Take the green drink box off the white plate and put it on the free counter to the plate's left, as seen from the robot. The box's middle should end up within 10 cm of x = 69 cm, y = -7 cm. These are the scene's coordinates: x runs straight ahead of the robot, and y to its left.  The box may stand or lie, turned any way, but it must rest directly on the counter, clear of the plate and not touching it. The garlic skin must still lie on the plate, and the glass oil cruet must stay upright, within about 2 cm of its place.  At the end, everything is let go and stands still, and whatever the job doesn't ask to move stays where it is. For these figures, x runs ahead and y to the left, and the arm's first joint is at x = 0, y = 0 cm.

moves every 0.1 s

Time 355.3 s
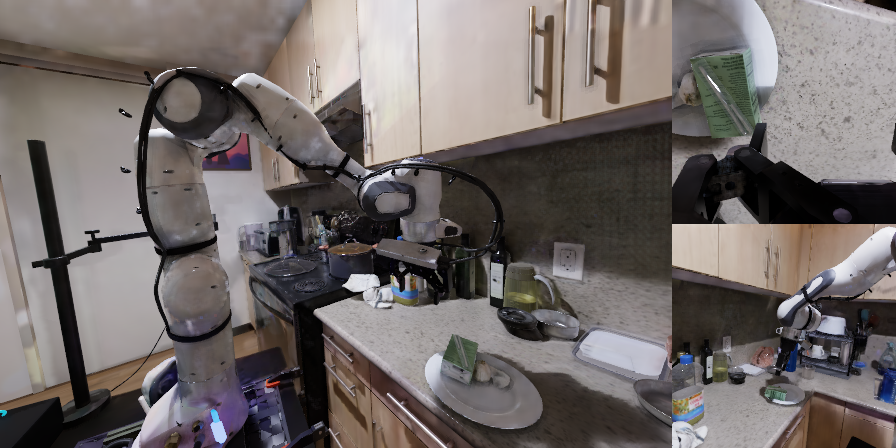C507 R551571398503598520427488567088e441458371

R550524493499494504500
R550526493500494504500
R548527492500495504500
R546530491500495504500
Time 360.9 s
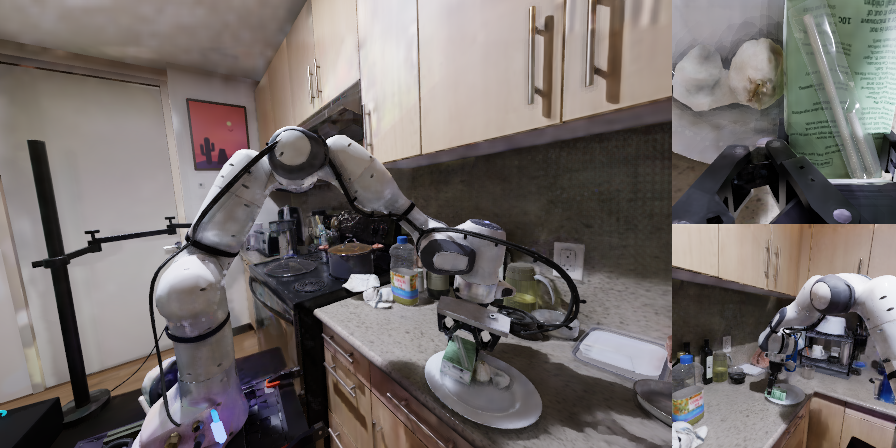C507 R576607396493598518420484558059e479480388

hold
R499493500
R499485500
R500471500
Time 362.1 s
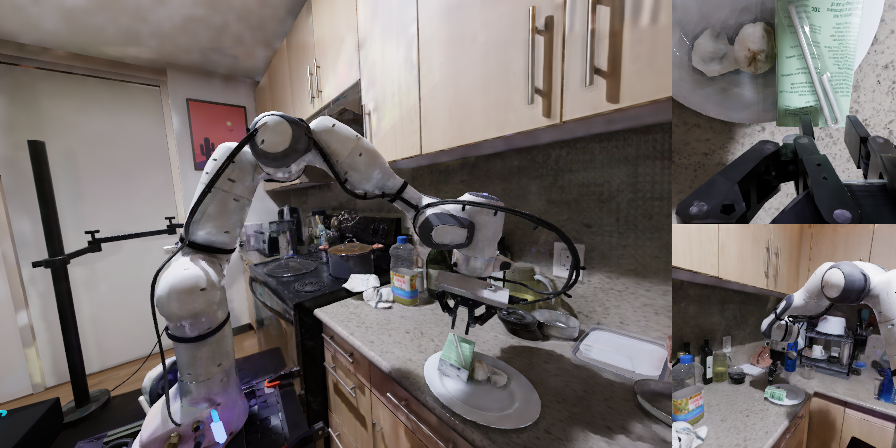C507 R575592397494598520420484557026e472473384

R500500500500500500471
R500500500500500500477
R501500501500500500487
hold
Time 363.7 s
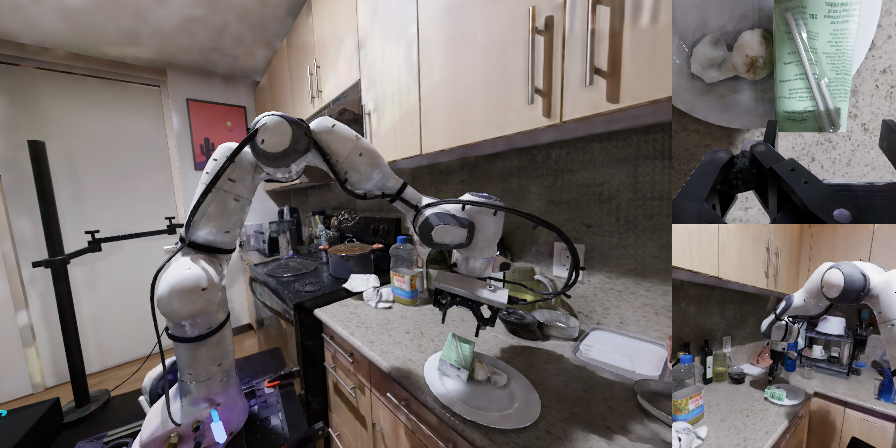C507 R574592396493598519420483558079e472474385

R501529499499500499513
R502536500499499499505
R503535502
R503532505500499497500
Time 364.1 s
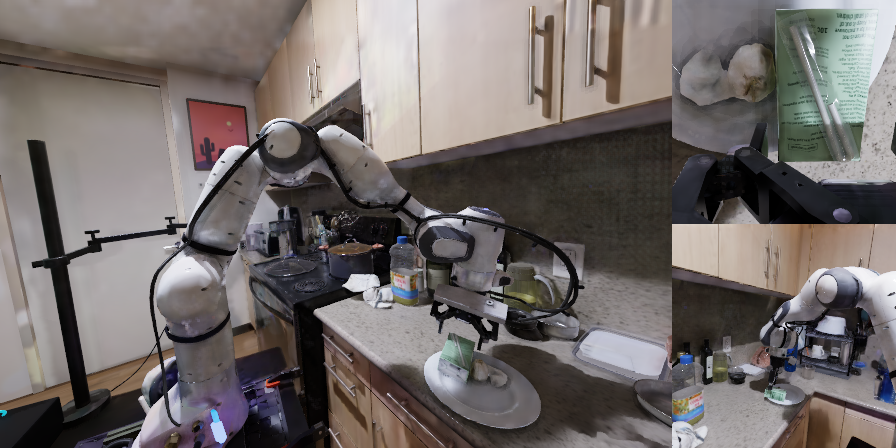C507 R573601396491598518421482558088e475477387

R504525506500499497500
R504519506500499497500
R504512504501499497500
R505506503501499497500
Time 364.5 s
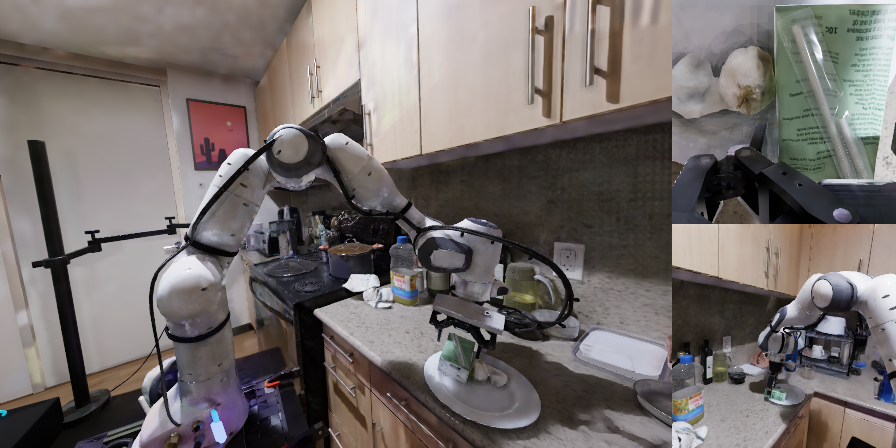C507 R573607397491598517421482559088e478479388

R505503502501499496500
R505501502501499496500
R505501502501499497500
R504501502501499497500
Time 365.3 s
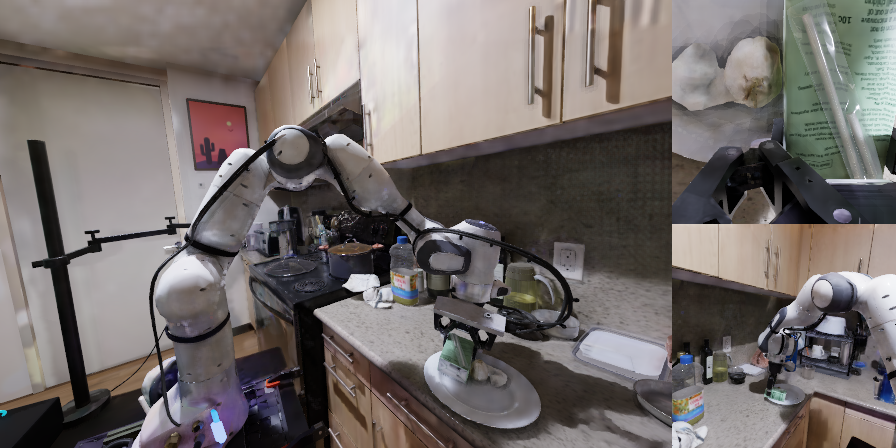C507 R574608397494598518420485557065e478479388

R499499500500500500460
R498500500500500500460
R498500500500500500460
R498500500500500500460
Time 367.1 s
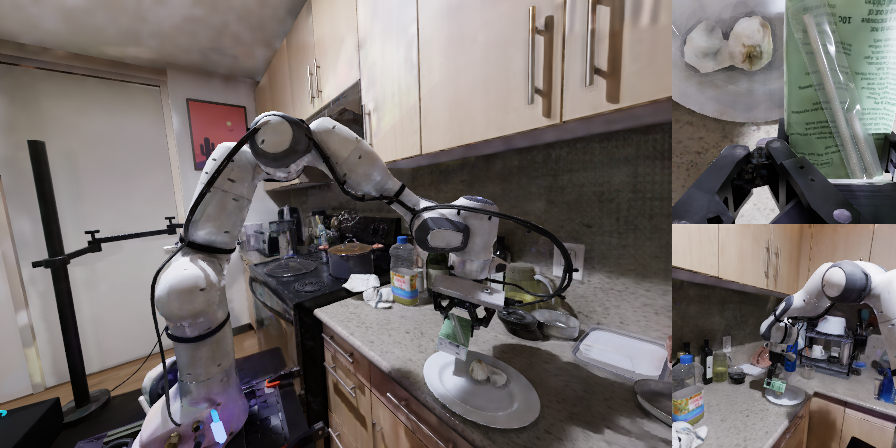C507 R575593399496598521419485556059e472473384

R498491494497501503490
R499492495497501503490
R500491495497502502490
R502491496498501502490
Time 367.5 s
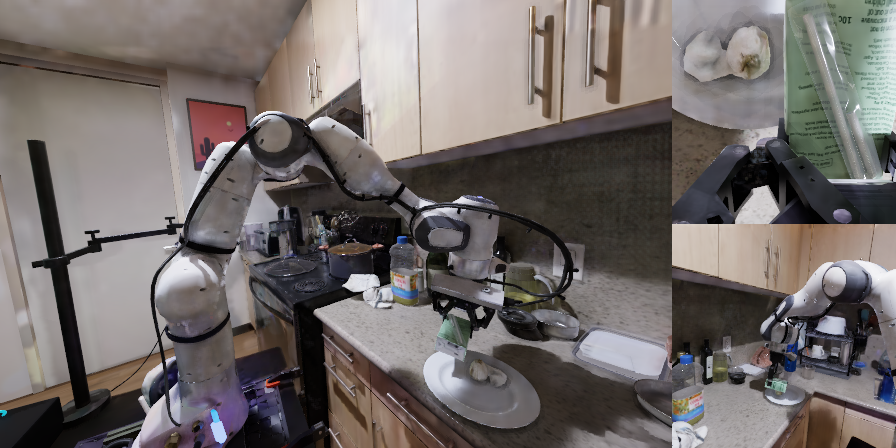C507 R573593397494598519419484557059e471473384

R503491499
R503493500
R503496501
hold
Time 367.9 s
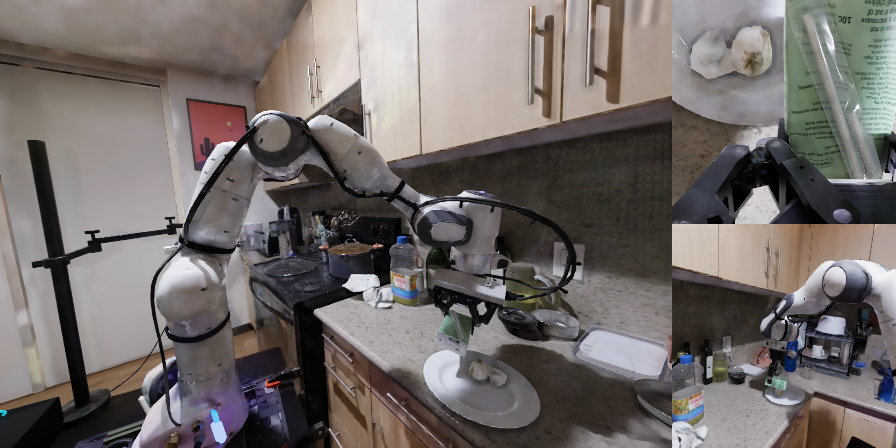C507 R574591397494598518420484557059e471473385

hold
R500503500
R500503500
R500503500
R500503499
R500503499
R500502499
R500502500
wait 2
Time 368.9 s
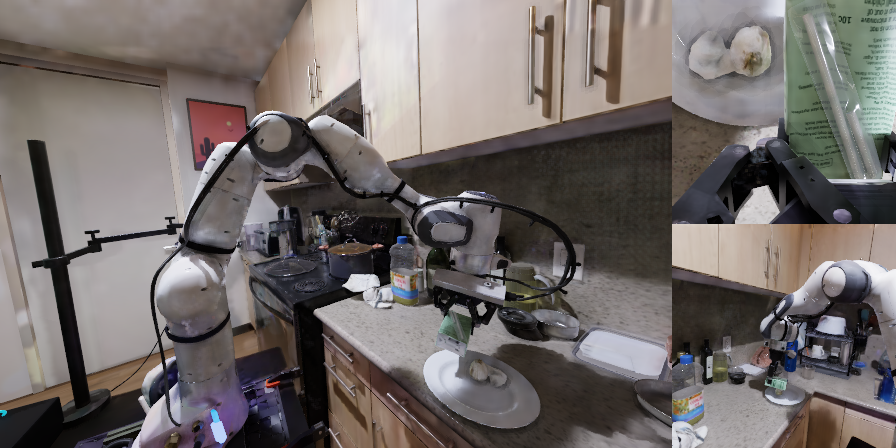C507 R574591397493598518420484557059e471473385

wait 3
R506499511498500499490
R510498521496500498490
R516499534494501498490
R522500544493501497490
R525503546492501497490
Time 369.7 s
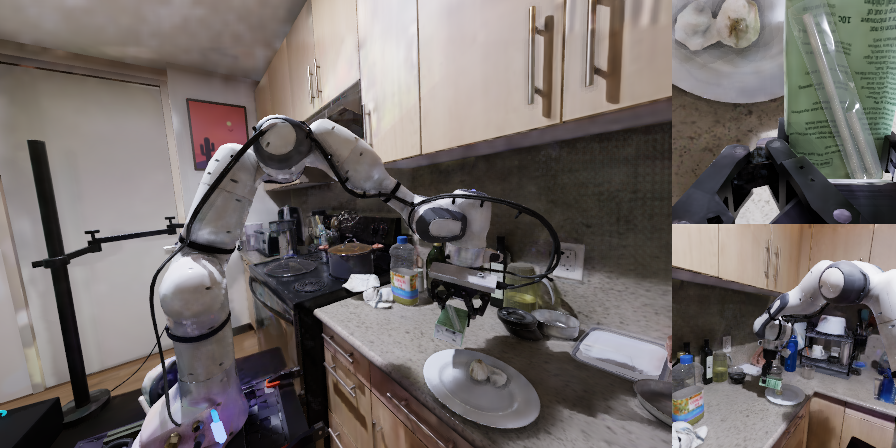C507 R576590406494599514419487558059e472474389

R526508546492501497490
R527512544492501497490
R528515543492501497490
R523512531494501497490
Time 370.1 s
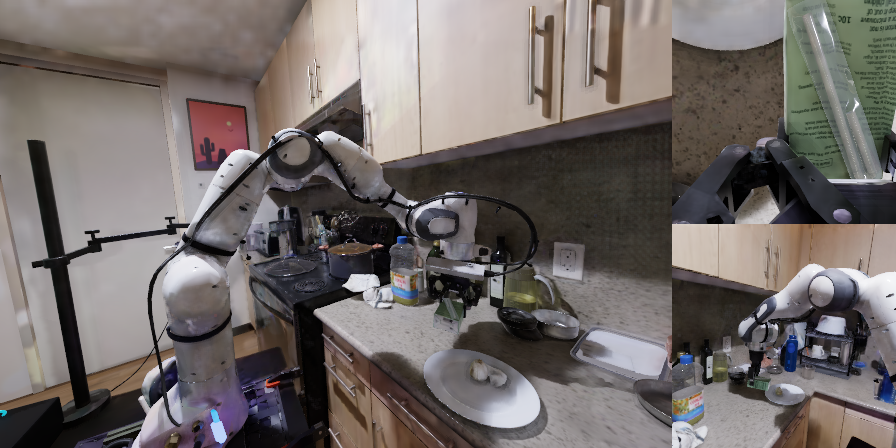C507 R581592419497600506419493559059e475479396

R523517530494501498490
R522521530494501498490
R523524532494501498490
R520529531495501498490
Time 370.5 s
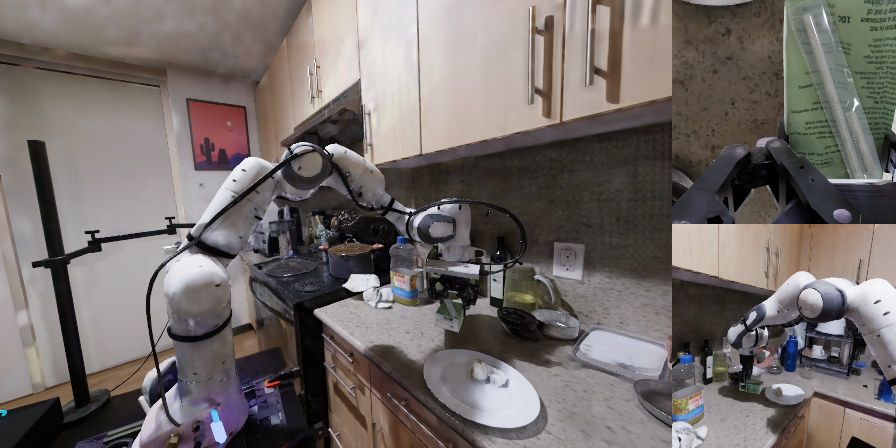C507 R586598428498600501419498559059e479486401

R518530526497501499490
R515529520
R514522514
R513518510
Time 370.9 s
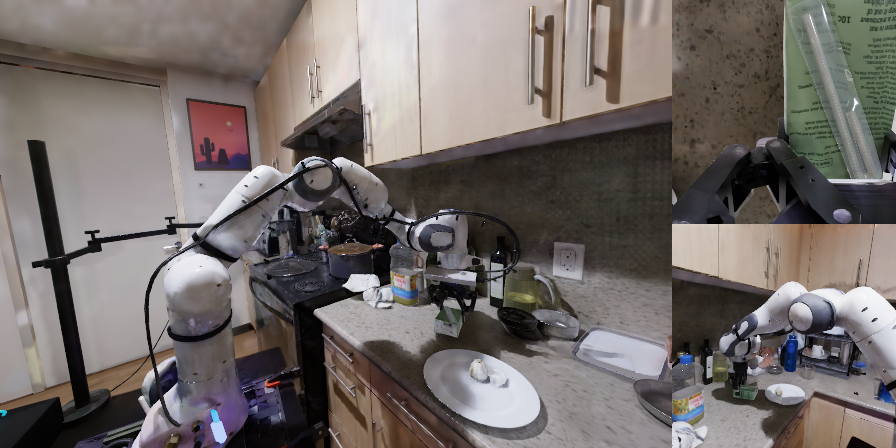C507 R588606433498600498419499559059e483493405

R511515508
R510513507
R508512507
R508511507
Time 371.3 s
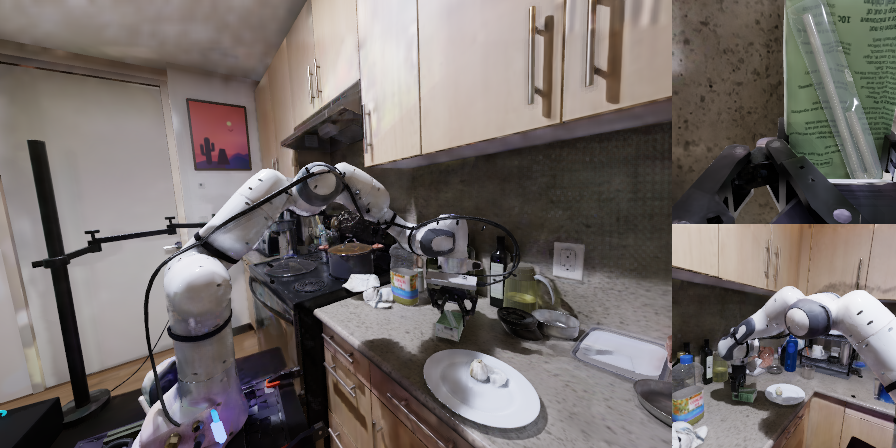C507 R589610434498600497419500559059e484496406

R508509507
R507509506
R507510506
R507508505502501498490
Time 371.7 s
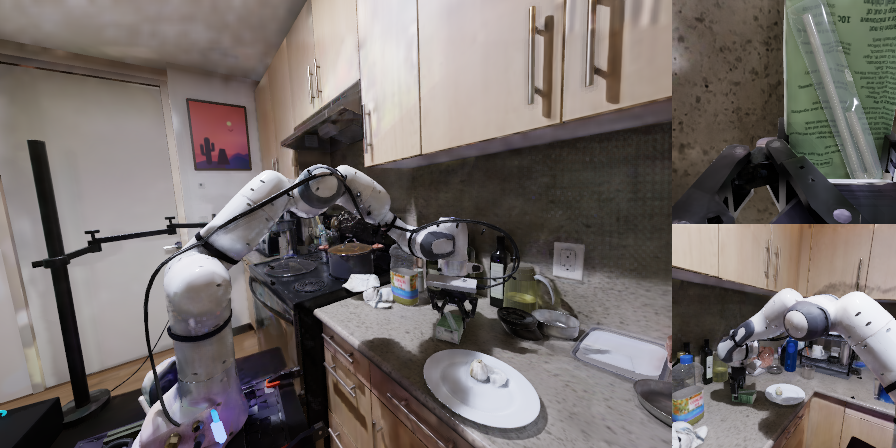C507 R589612434498600497419500559059e485497407

R507506505502501498490
R506504505502501499490
R506503505502501499490
R505503505
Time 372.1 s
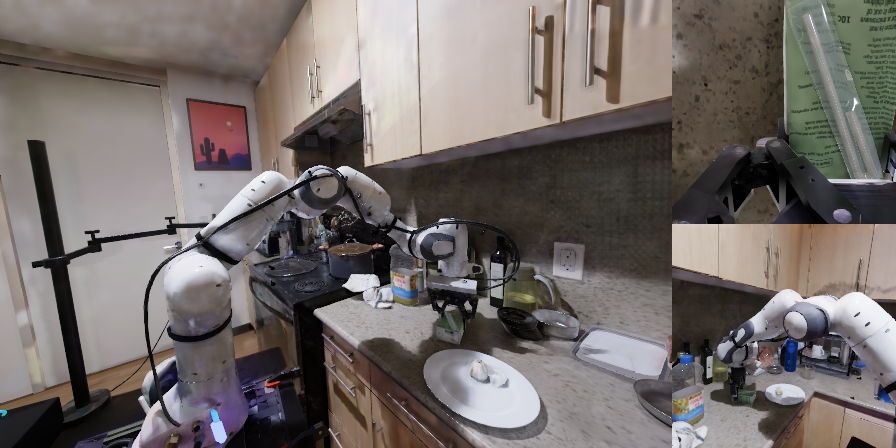C507 R589612434499600497419500559059e485498407

R505503504
R504503503
R502503502
R501503502
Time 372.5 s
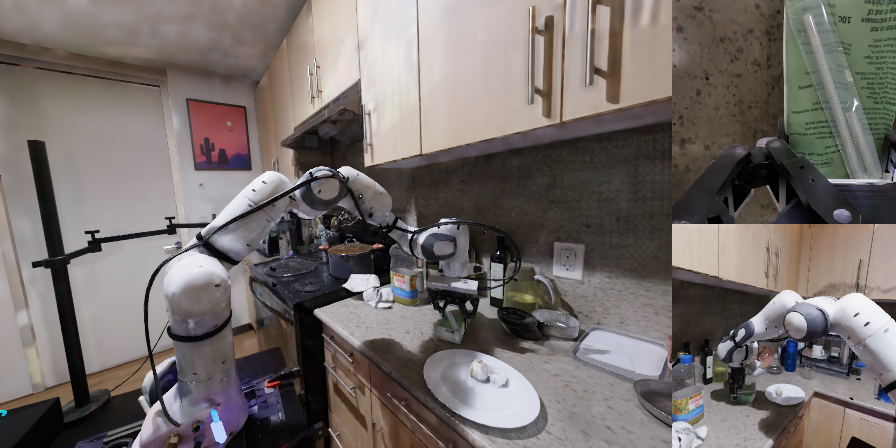C507 R591612435499600499420500560059e486498406

R500503501
R500503501
R500503501
R499503501
R499503501
R499502500500500500529
R499501500500500500529
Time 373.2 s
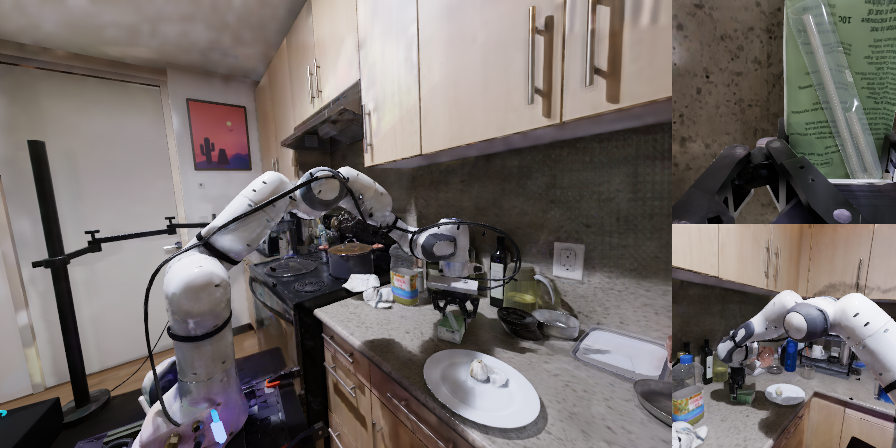C507 R591613435500600499420500559062e486498406

R499500500500500500529
R499498499500500500522
R499495498500500500513
R499492498
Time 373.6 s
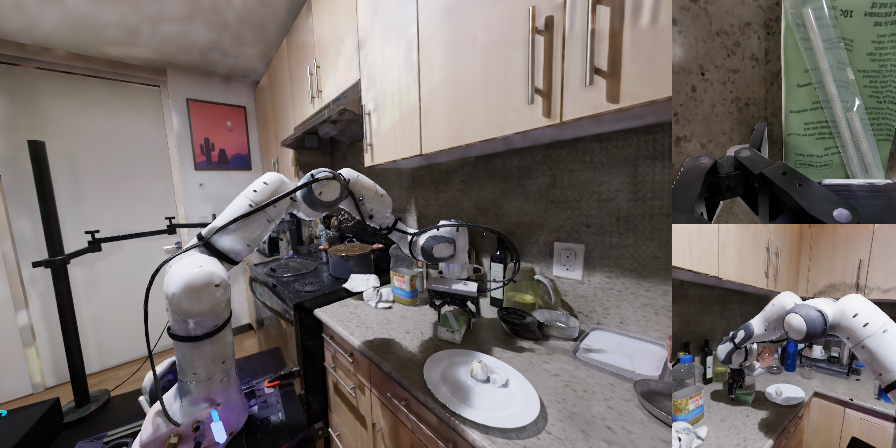C507 R591614436500600499419501559088e486499407

R498482498
R498472497
R497452497
R494435495
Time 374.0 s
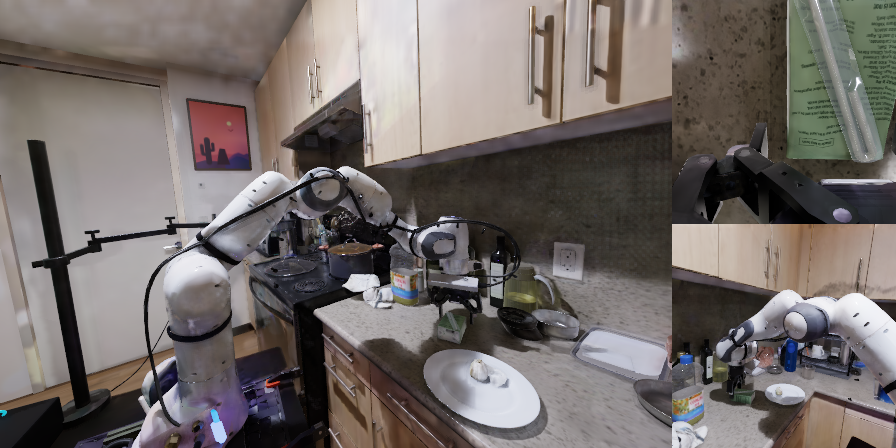C507 R593609438502600500419502559088e485497406

R491426492499501503500
R488425490499501503500
R487445488498501503500
R486466488498500504500
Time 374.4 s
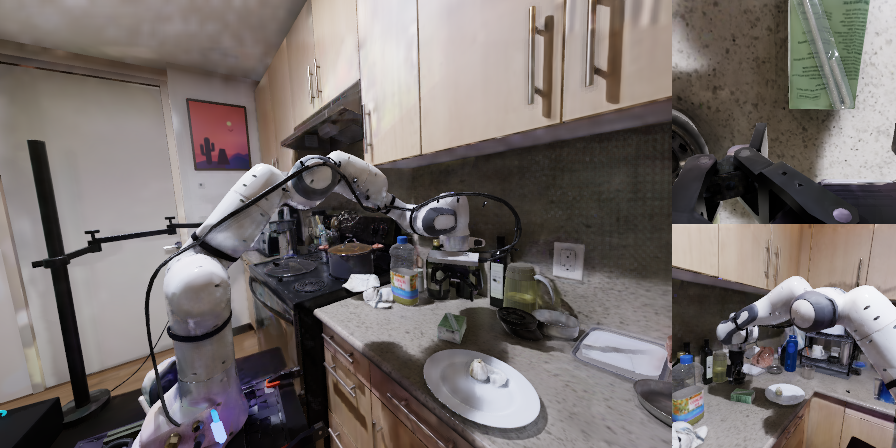C507 R594591438503600502420501559088e482491404

R486484488497500504500
R487493488497500504500
R488495489497500503500
R489495489497500503500
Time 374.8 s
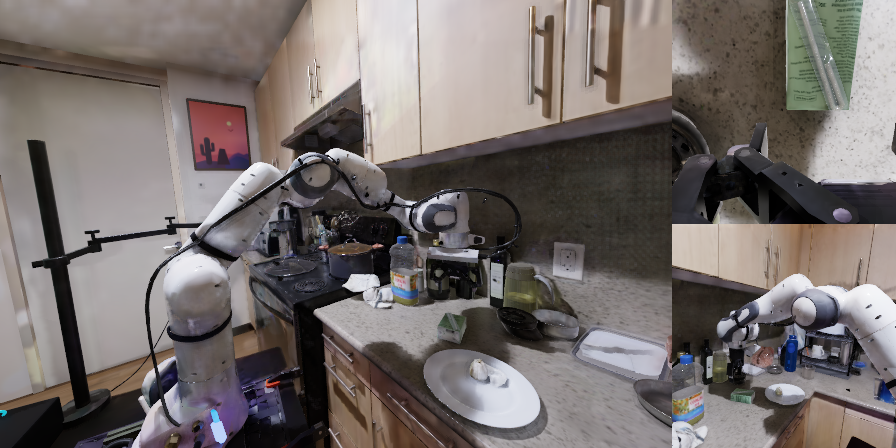C507 R593590437501600501419500559088e482490403

R491494490497500502500
R492494493
R494494497
R494495499
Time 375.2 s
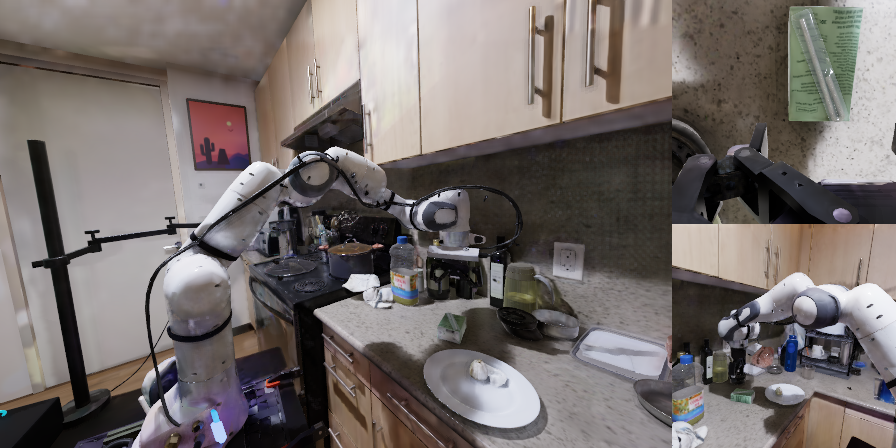C507 R592589435500600499419500559088e481489403

R496498501
R497500501
hold
hold
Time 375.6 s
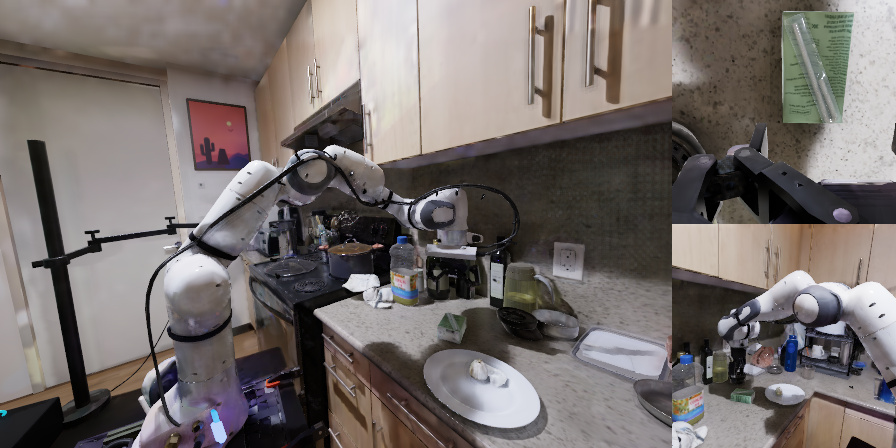C507 R590588435499600499419500559088e480488403

R502501500
R503500500
R503500500
R503500501
R503500501
R503500501
R503500501
R503500501
R503500501
R502500501
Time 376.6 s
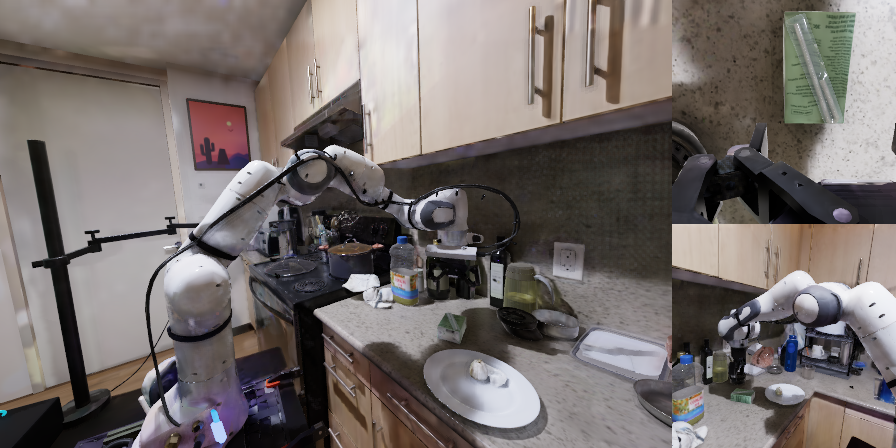C507 R590588435500600499420500559088e480488403

hold
hold
hold
hold
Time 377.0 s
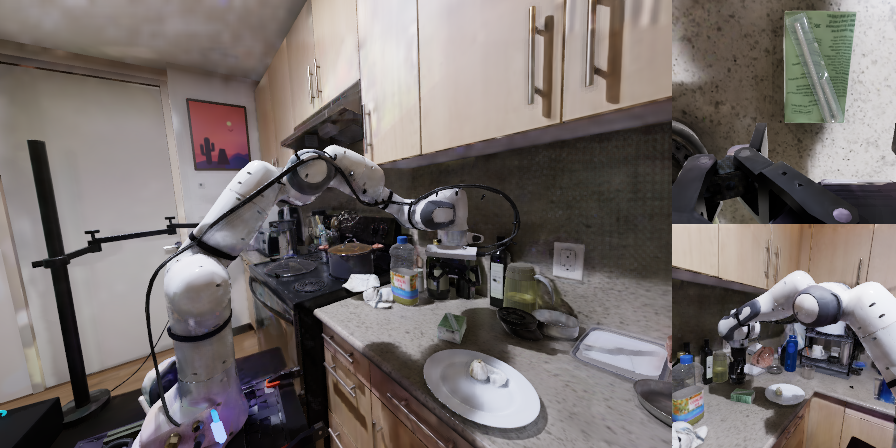C507 R590588435500600499420501559088e480488403

hold
hold
hold
hold
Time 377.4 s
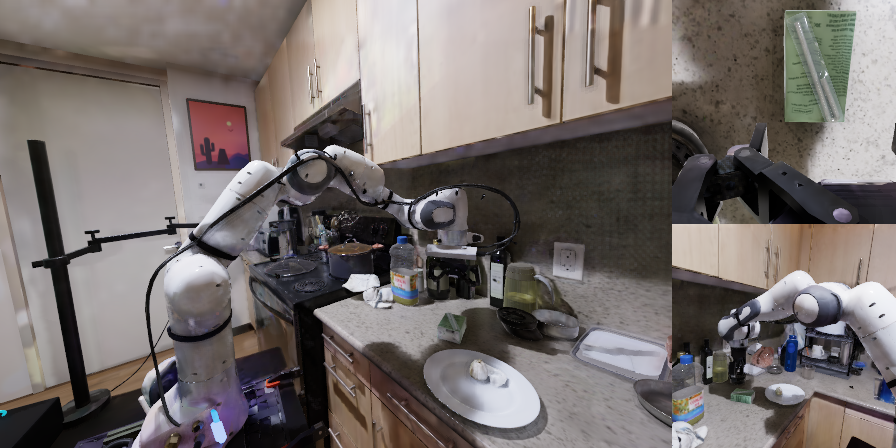C507 R590588435500600499420501559088e480488403

hold
hold
hold
hold
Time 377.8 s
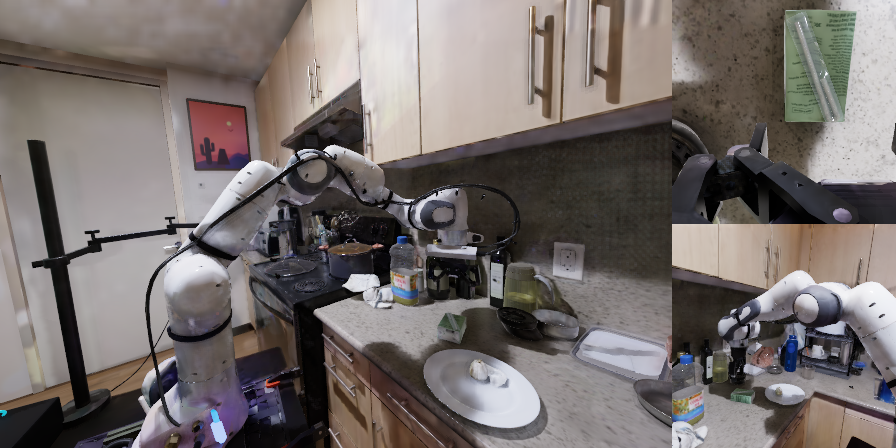C507 R590588435500600499420501559088e480488403

done
